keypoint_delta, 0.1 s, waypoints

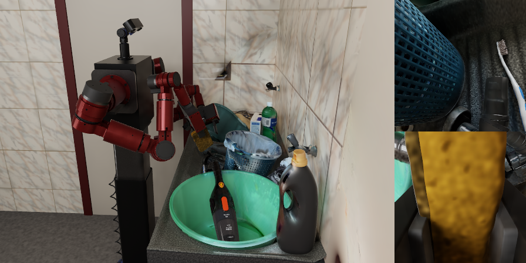R 13 480 1298, 35 88 31, -36 -18 92, 17. L 54 574 1533, 21 64 -73, -91 40 8, 75. Camera 791, 0 34 94, 100 0 0

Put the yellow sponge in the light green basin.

R499500455504498490514510459 L507495496499520529489526511
